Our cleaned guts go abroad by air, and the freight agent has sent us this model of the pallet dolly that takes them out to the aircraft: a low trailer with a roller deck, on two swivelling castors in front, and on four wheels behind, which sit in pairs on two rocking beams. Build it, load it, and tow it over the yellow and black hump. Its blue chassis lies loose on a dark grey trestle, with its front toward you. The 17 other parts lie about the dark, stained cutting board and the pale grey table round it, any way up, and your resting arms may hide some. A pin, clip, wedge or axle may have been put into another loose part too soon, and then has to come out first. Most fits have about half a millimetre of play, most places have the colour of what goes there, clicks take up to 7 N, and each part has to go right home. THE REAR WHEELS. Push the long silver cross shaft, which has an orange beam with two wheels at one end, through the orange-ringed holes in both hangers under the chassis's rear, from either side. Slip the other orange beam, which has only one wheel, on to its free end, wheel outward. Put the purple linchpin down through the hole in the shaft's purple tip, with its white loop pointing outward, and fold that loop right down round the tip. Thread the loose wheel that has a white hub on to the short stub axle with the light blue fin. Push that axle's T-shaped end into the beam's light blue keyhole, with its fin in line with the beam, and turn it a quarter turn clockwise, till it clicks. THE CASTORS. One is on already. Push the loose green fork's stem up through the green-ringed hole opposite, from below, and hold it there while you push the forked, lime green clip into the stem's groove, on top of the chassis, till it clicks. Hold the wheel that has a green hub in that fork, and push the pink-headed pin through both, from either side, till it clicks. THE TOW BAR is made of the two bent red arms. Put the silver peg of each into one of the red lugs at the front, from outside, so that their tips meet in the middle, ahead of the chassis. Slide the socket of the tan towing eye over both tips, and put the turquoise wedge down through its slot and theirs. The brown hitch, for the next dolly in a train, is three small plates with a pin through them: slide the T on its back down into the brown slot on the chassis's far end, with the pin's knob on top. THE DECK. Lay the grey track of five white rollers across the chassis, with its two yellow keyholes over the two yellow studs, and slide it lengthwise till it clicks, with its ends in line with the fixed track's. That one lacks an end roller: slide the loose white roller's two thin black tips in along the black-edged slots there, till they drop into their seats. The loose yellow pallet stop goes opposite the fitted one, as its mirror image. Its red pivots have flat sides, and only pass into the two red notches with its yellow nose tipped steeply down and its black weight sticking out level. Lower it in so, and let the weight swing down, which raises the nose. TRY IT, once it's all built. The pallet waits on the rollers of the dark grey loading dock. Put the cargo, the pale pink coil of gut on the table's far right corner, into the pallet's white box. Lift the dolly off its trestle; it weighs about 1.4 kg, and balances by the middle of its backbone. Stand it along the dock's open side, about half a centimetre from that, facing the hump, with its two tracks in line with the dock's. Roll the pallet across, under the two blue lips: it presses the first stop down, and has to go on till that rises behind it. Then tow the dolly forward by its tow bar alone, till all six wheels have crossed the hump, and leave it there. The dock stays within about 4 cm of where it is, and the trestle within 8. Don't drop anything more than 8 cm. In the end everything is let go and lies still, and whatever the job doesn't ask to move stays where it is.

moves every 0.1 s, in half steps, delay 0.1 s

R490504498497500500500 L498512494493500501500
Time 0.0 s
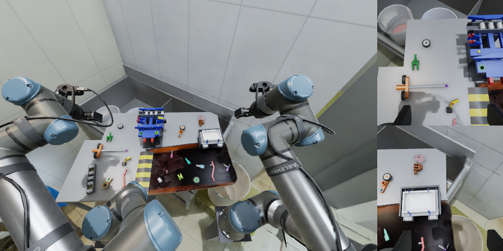C551 R571631369495587548600502505088 L390634362498589546600500503088

R481508492494500499500 L494524487486500498500
R455518485487500500500 L487554472468500498500
R437524479483500498500 L480576459455500498500
R408534471475500497500 L477592452443500499500
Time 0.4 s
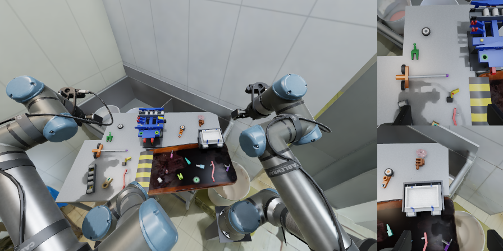C551 R566634367496590544600502505088 L389640359499594534600500504088

R393540466471500495500 L476592450443500499500
R382544461466502496500 L481568464458500498500
R382544461468502498500 L488546476473500498500
R382544461468502498500 L495518491489500499500
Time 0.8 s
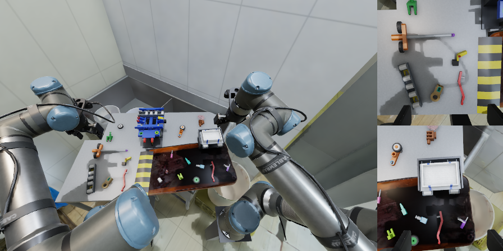C551 R544642360498597523600501504088 L385655351500600502600500504088

R382544461468500498500 L499508496
R397538465472500497500
R412532470475500497500
R441522481483500498500
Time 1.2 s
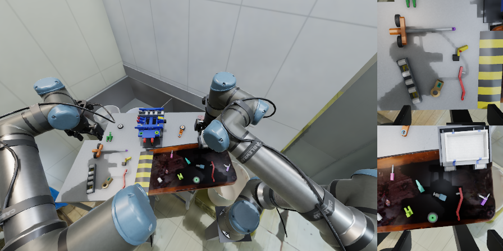C551 R526649354499600507600500504088 L385657350500600500600500504088

R460514489489500499500
R483506495
R493500498
hold
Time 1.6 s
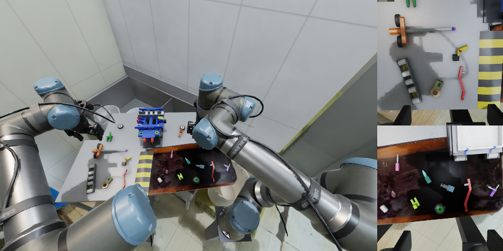C551 R520652352500600500600500504088 L385657350500600500600500504088

hold
L490504503497510500500
L481508505496520498500
L465528508491550495500
L456542509489570493500
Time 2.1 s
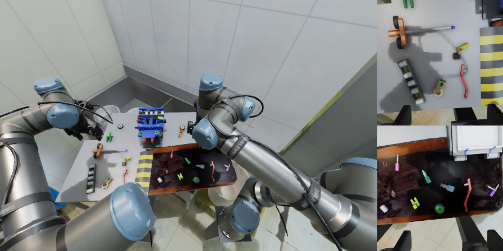C551 R520652352500600500600500504088 L383658351501600498600499494088

L449562513487596487500
L447572514483606483500
L446580513484614477474
L446582513486614476474
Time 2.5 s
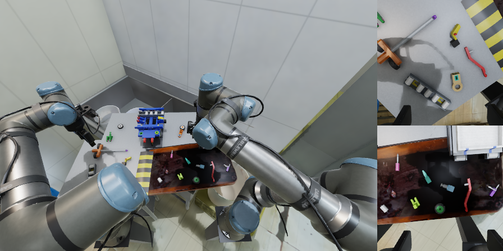C551 R520651352500600500600500504088 L374668353505599487578488439087

L448582511489612470476
L449586510488612469492
L449586510490610465500
L448586511493610462500
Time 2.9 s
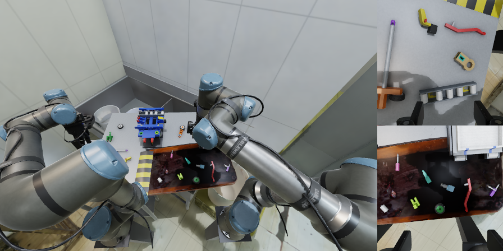C551 R520651352500600500600500504088 L364683355510596474515473405062

L448590511493608457500
L448594511495606455500
L446602510497606451500
L445608508498604450500
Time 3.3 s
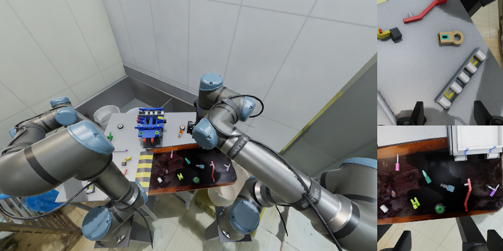C551 R520651352500600500600500504088 L355700357513592462444475421062

L450610504498590453500
L456606502499576460500
L469580499500544474500
L480556498500522487500
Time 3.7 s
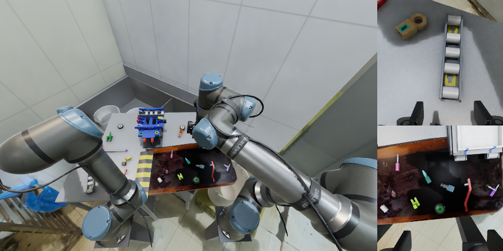C551 R520651352500600500600500504088 L345721358515587453405499467062

L492524499
L499512498
hold
hold
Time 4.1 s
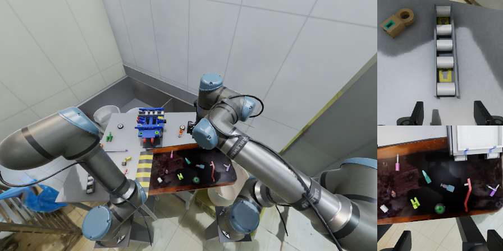C551 R520651352500600500600500504088 L344724358515587453405500469062

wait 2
L502512493
L504522489
L508540481
L510548477
L508548475
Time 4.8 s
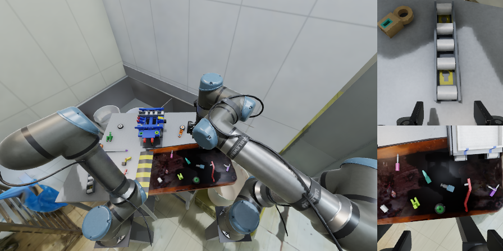C551 R520651352500600500600500504088 L345730355515587453405500469062

L507538479
L504524486
L504514492
L502506496
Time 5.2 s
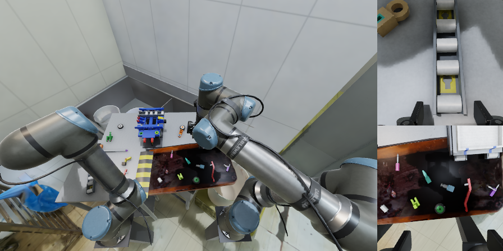C551 R520651352500600500600500504088 L346735352515587453405500469062

L500504497
L499502498500500500460
L499502498500500500460
L500502500500500500460
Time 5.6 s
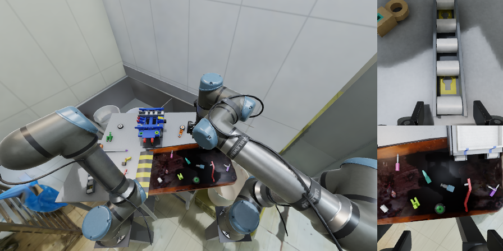C551 R520651352500600500600500504088 L346735352515587453405500469045

L500500500500500500460
L500500500500500500461
L500500500500500500461
L500490500500500500461
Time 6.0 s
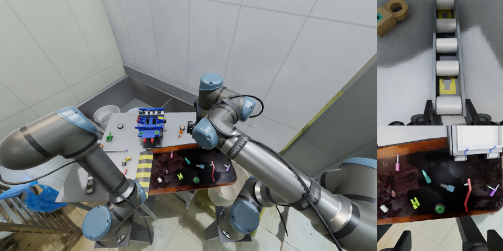C551 R520651352500600500600500504088 L346735352515587453405500469039

L500480500
L500456500
L498440501
L497444503
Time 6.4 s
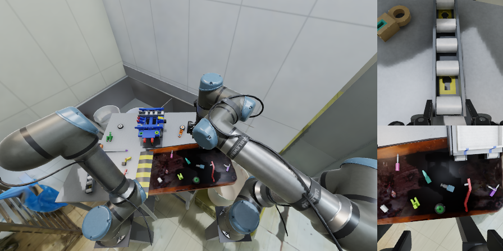C551 R520651352500600500600500504088 L347729351516587452405500469039

L497458503
L498480501
L498488501
hold
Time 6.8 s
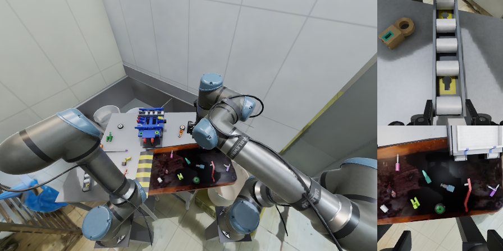C551 R520651352500600500600500504088 L347725351516587453405500469039

hold
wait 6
L499490506
L498478514
L508452535503488503490
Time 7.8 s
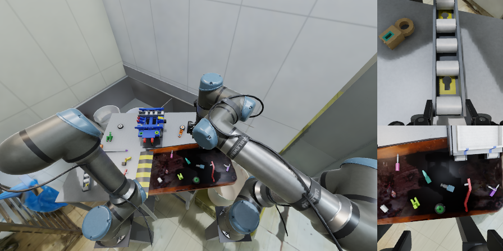C551 R520651352500600500600500504088 L346723352515587453405500469039

L520436551505476506490
L548420572510460510490
L568418581513452513490
L589420588512444511490
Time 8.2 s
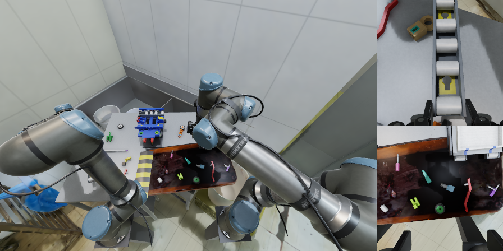C551 R520651352500600500600500504088 L353709364520590461414497449039

L593426587512442508490
L599432585510442502490
L599434585510444502490
L603436584506444498490
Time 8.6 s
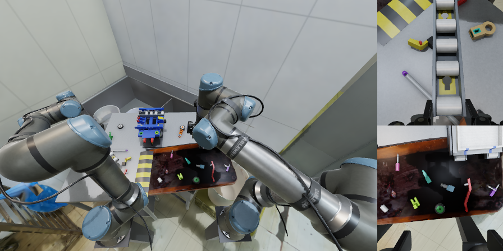C551 R520651352500600500600500504088 L370696380528593476438498421039

L604438585505444496490
L609442584502444490490
L609444584501444489490
L613454584499444486490
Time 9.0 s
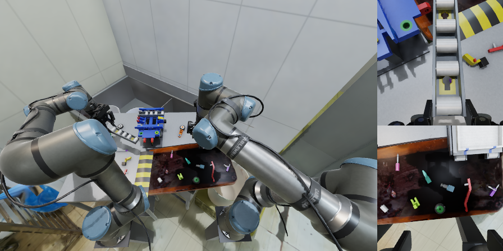C551 R520651352500600500600500504088 L387687393537592488465502406039

L615462582496444483490
L607492566495452484490
L594518553495462484490
L563534527495480491490
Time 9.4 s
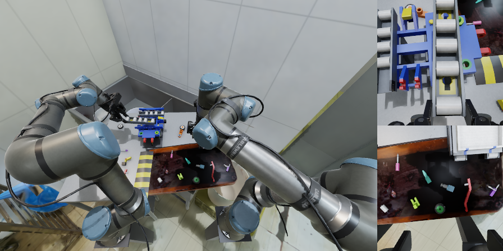C551 R520651352500600500600500504088 L407681407547588500498501400039

L538534513498490494490
L514522502
L508512501
L503504500
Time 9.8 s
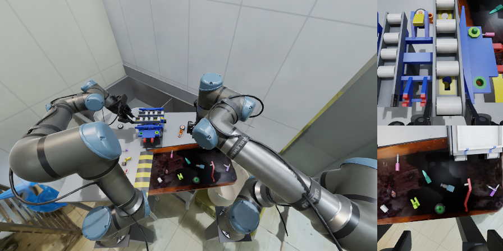C551 R520651352500600500600500504088 L414686409550586503505500400039

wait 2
L503512500
L501522502
L501532502
L501534502
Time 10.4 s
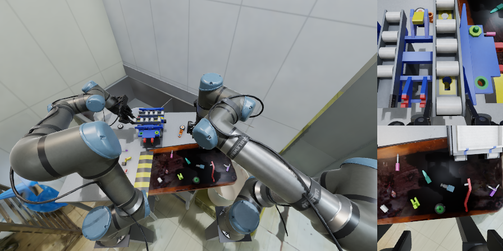C551 R520651352500600500600500504088 L414688410550586503505500400039

L502536499500500503490
L502534499
L500526500
L500516500
